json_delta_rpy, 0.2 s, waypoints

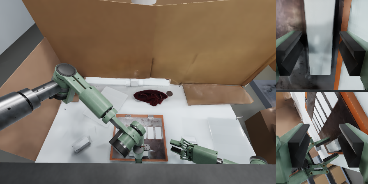R 308 -183 86, 45 80 -40, -45 -18 -88, 35. L 284 -7 34, 1 -2 -100, -100 -1 -1, 44. Base. Head 0 52. Camera 106 -1 783, 62 0 -78, 1 -100 0

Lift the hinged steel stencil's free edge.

{"right": {"position": {"x": 0.1, "y": 0.0, "z": 0.0}}, "left": {"position": {"x": 0.6, "y": 0.5, "z": -2.4}, "grip": 0.29}, "head": {"pan": 0.0, "tilt": -0.1}}
